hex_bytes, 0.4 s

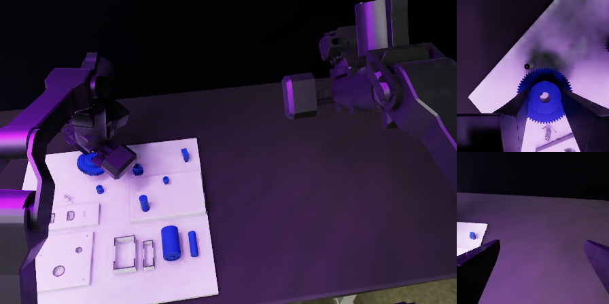R 159 425 514, -18 63 76, 97 1 22, 85. L -284 641 561, -23 95 23, 79 32 -53, 28. Camera 706, 0 75 67, 100 0 0

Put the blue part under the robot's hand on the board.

80080080080080080001F78F7B483072F94A33EC98
